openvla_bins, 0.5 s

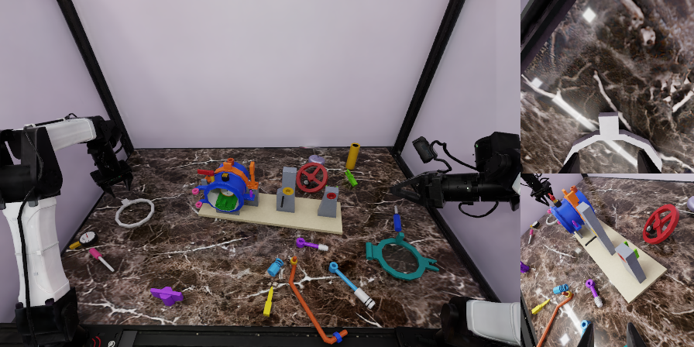R 320 36 592, -74 7 67, 66 -14 74, 24. L -463 58 841, -4 75 66, 71 -44 55, 46. Camera 634, -2 -76 -65

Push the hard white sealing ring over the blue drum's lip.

128 128 128 128 128 128 64 127 129 129 127 127 126 124
